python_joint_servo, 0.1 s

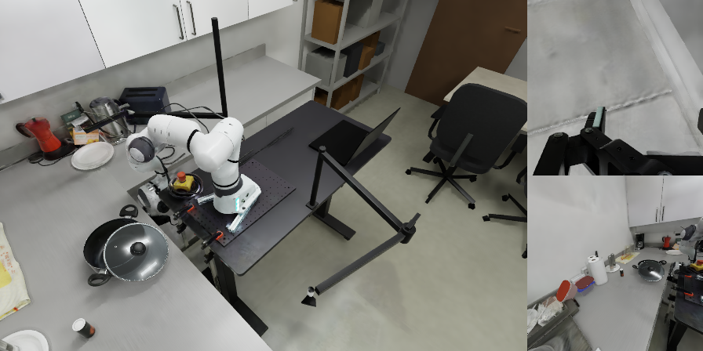R joints -67 88 3 -84 -163 137 -162, 230 -542 -211, 14 -74 -66, 95 -9 30, 84. Camera 498 707 1187, -50 -48 -72, -70 72 0
arm.servo_j([-1.168, 1.530, 0.045, -1.472, -2.841, 2.392, -2.832])
arm.gripper.move(0.084)

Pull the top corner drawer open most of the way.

arm.servo_j([-1.169, 1.539, 0.044, -1.450, -2.839, 2.402, -2.837])
